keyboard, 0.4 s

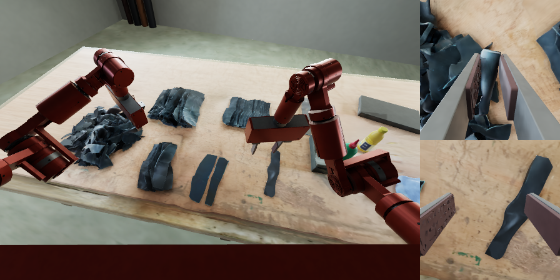R 190 520 375, 0 99 15, 100 -1 7, 68. L -286 528 497, -7 98 16, 67 17 -72, 16. Base. Head 0 52. Camera 616, 0 78 63, 100 0 0

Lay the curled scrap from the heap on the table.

L> d37 f43 s5 k4 e10 l3 x15 B 0 0 -0.1
